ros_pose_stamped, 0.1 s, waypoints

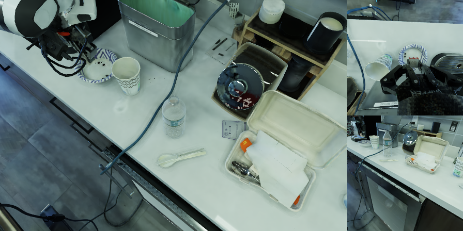R 606 202 120, 8 2 -100, -8 100 2, 30. Camera 390 -359 752, 34 31 -89, 66 -75 -1
pose: {position: {x: 0.6064, y: 0.2022, z: 0.1196}, orientation: {x: -0.037, y: 0.998, z: 0.010, w: 0.041}}
gripper: {position: 0.0304}

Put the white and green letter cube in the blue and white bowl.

pose: {position: {x: 0.6247, y: 0.2080, z: 0.1147}, orientation: {x: -0.022, y: 0.999, z: -0.001, w: 0.044}}
gripper: {position: 0.0000}
